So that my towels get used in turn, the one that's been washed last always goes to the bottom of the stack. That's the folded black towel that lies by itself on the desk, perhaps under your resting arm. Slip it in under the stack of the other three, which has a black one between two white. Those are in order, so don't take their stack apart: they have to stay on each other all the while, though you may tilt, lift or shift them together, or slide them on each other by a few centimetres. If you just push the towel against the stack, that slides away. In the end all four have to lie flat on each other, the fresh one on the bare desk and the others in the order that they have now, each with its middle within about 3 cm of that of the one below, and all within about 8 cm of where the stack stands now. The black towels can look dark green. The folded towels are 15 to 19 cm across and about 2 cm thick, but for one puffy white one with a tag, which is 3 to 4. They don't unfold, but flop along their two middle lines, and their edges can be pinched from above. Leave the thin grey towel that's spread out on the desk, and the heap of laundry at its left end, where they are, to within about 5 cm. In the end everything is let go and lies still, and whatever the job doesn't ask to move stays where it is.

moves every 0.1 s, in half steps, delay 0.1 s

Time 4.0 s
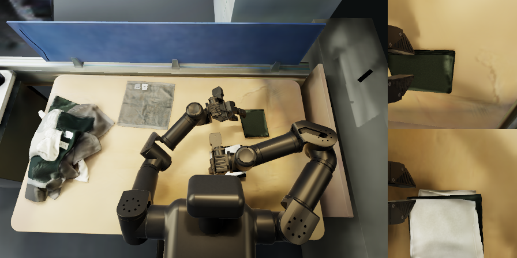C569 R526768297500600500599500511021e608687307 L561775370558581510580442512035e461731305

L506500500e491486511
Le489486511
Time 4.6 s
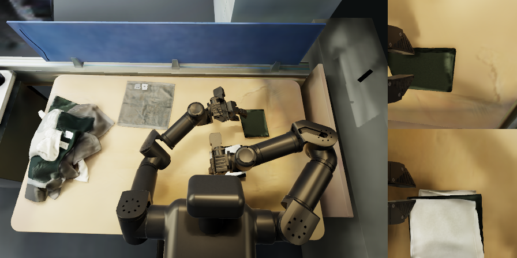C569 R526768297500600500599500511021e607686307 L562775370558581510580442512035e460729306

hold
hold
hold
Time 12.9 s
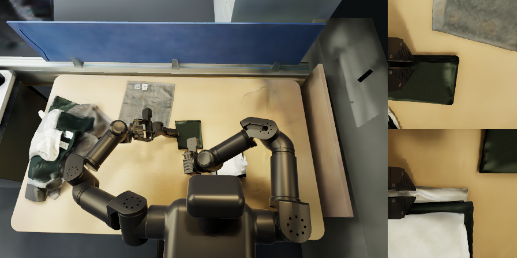C569 R523792304540592504591460510009e569694317 L475792351564576510575435511009e392719277

R502480502 L482506449500500494492
R502480502 L492504448500500494492
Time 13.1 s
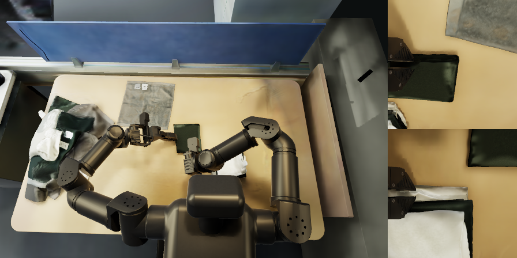C569 R523791304539592504591461510009e570693317 L473792345566574510573433511009e389717272

R504480502500500502491 L497500436501500490492
R504478502 L494506422501502490492
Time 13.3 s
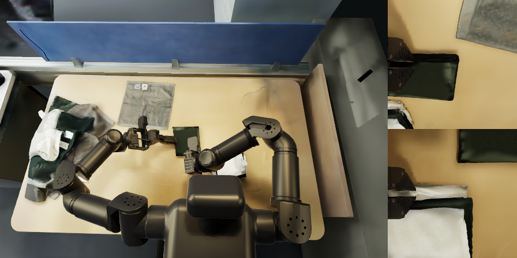C569 R524789304539592504592461510009e571692317 L473791340569572511571430511009e386714268

R502484502 L500504450
R502484502500500502491 L510504451500500494492
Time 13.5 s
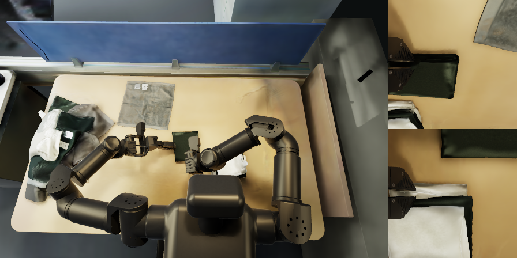C569 R524787304538592504592462510009e573691317 L472792333571569511569428510009e383711263

R504482502 L517500438501500490492
R504478502 L518506420499502490492
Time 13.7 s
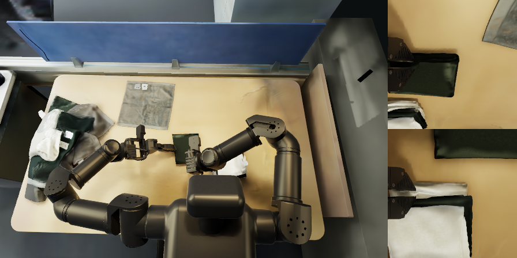C569 R524786304537593504592463510009e573690317 L473791329573567512566426510009e382709261

R502484500500500502491 L514506449
R502486500 L527506456500500494492
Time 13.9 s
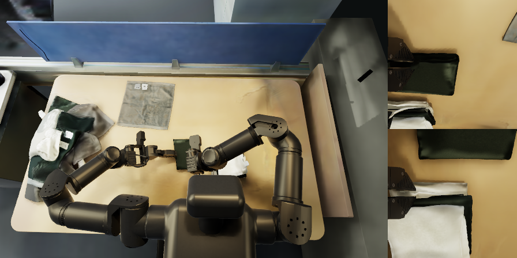C569 R524784304537593504592463510009e575689317 L475792322575565512564424509009e381707258

R502486502 L543502455501500490492
R502484502 L553504438499502488492
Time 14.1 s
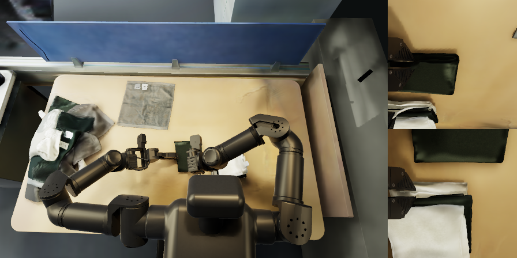C569 R525783304536593504593464510009e576688317 L478792319577563513562422509009e380706257

R502488502 L531502463500500494492
R500494502 L540502477500500494492
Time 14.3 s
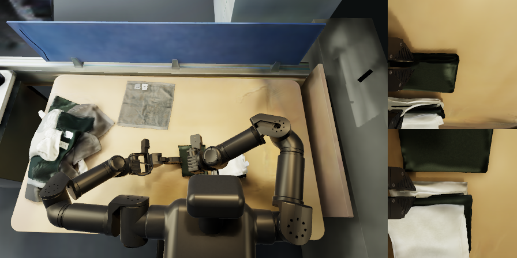C569 R525782304536593504593464510009e576688317 L482792314579560512559420509009e380707256

L557502485501500492492
L574502476501502488492
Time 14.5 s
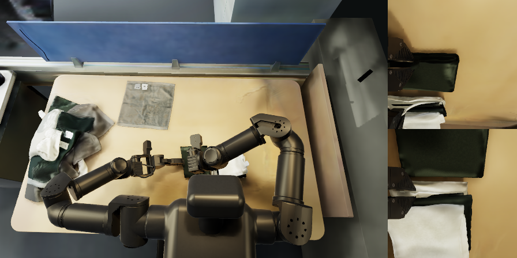C569 R525782304536593504593464510009e576687317 L487792312580558513557419508009e381708256

L545502486499500492492
Re500488500 L546502492499500492492
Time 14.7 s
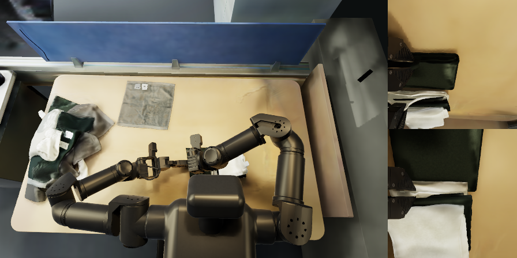C569 R525782304536593504593464510009e576687317 L493792311583555513554416508009e382712257

Re500488500 L562500499501500492492
L576500498501500490492e528566502
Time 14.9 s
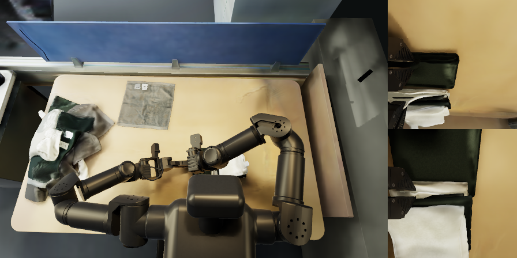C569 R525781304536593504593464510009e576687317 L498792311584553513552415508009e383716257

L546500498501500492492e520544496
R500498500498500502491 L544502501499500492492
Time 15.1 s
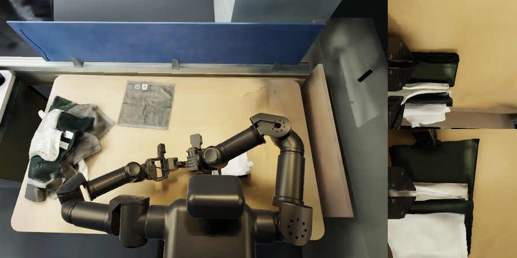C569 R525781305536593504593464510009e576686317 L505792310586550513549413507009e386722258

R500496500 L555504506501500492492
R502496500 L560500503501500490492
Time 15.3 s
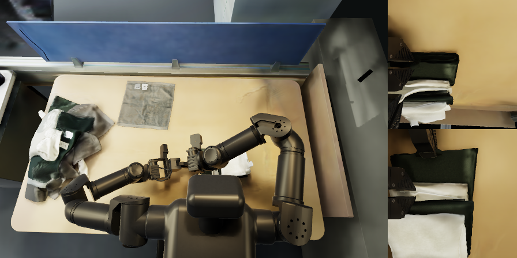C569 R525781304536593504593464511009e576686317 L509792311587547513547412507009e388725258

R502496498 L544502503502500494492
L524500502
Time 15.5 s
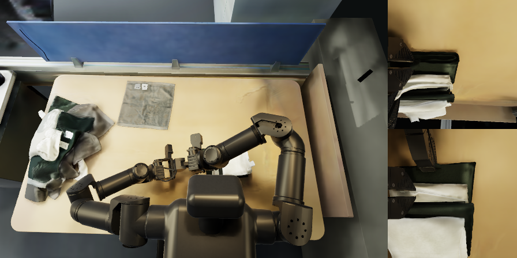C569 R525781305536593504593464510009e576686317 L515792311589544514544410507009e391730259

R502488500500500506491 L522500502
R504480500499500508491 L524500504
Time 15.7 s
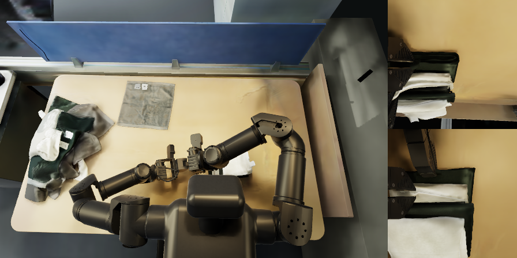C569 R525781304535594504593465510009e577686317 L517792311589544514543410506009e392732259

R504478502499500508491 L524498502500500498492
R502482500498500506491 L518500503
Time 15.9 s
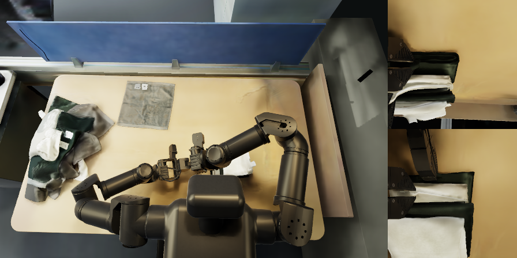C569 R526779305532595503594467510009e580685316 L520792311589544514543410506009e394733260

R502484498500500506491 L518500503
R502486498 L518500503
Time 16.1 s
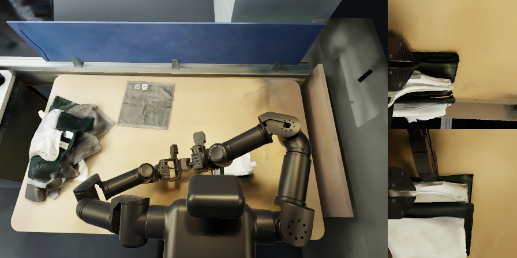C569 R526777305531595503595469510009e582684316 L521792311589543514543410507009e395734260

R502486500498500504491 L516500503502500498492
R502486500498500506491 L516500503
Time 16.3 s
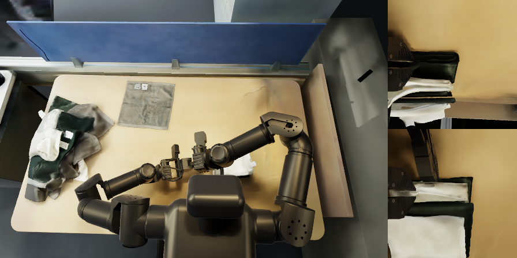C569 R526776304529595503595470510009e583683316 L523792311589543514543410506009e396735260

R502490500 L510500503
R502496498e502486500 L504500502
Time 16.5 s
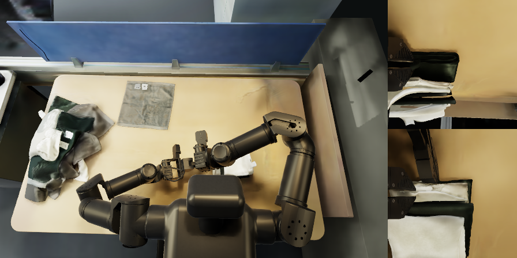C569 R526775305528596503595472510009e585682315 L524792311589542514542409506009e396736260

Re496488500
hold
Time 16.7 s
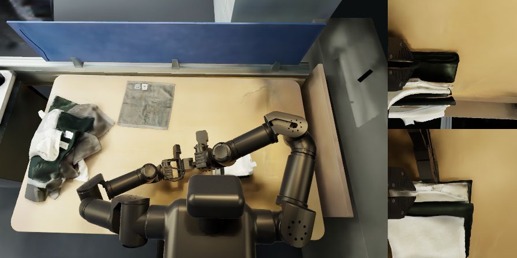C569 R526774305527596503596473510009e585681315 L525792311590542514542409506009e396736260

hold
hold
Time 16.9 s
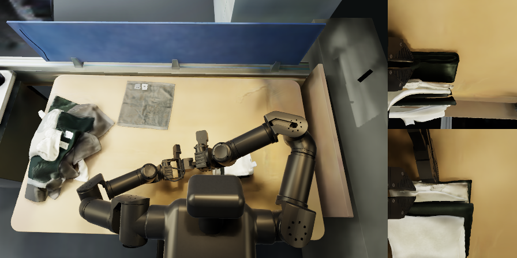C569 R526774305527596503596473510009e585681315 L525792311589542514542409506009e397736260

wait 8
L500500500500500500514
L498500500500500500509
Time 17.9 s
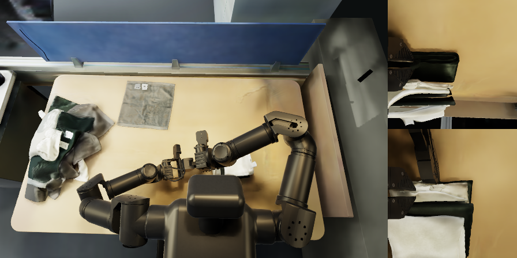C569 R526774304527596503596473510009e585681315 L525792311589542514542409506010e397736261

L484496499500500500507
L472492498
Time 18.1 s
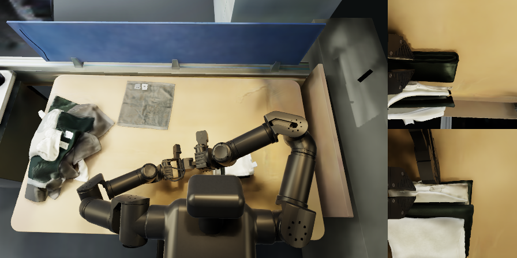C569 R526774304527596503596473510009e585681315 L524792311589542514542409506017e396736260

R496514500500500496491 L452482496
R494528500501500492491 L439476491
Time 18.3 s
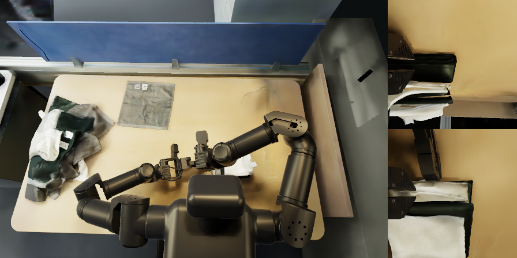C569 R526775304527596503596472511009e584681315 L520791312589542514542409506017e394733260

R494536502501500492491 L433476493
R494536500501500492491 L437472491
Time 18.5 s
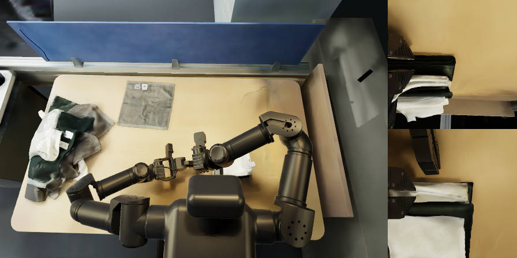C569 R525778304530595504595470511009e581682316 L514788311589542514542409506017e390727258

R494536500501502492491 L439466491
R494536500499502490491 L439464491
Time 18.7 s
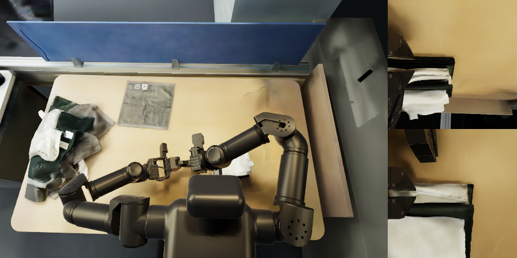C569 R524781304532595504594468511009e577684316 L507785311589542514542409506017e386721257

R498522502500502494491 L463478493
R500510500500500498514e498518500 L467480495
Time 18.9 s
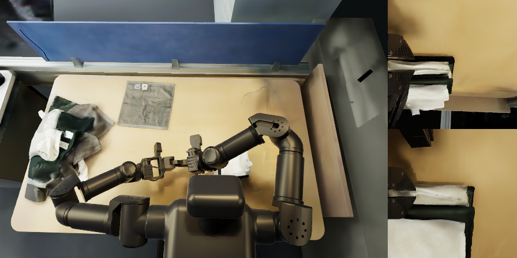C569 R524784304535594504593465511009e574687317 L502782311589543514542409506017e383715256

R500506502500500500510e502516500 L461468491
R496490500500502502508 L472480496
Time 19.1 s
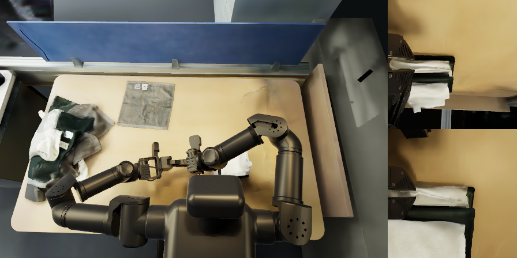C569 R524785304535593504593464511014e574688317 L498779310590542514542409506017e381711255

R490472503 L494494496
R482452501500502506500 L502498496
